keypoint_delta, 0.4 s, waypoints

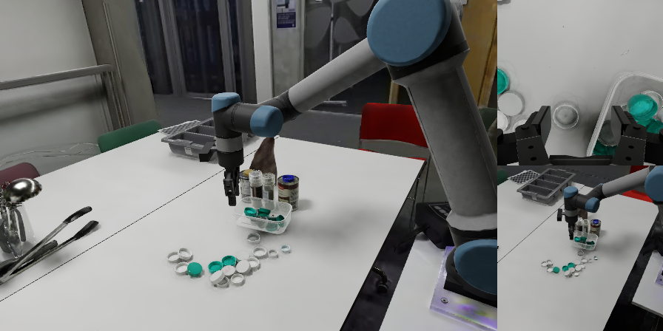R -73 474 841, 0 100 0, 12 0 99, 51. Camera 617, -3 41 91, 100 6 0

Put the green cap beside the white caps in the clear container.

R437563360487500506516500490
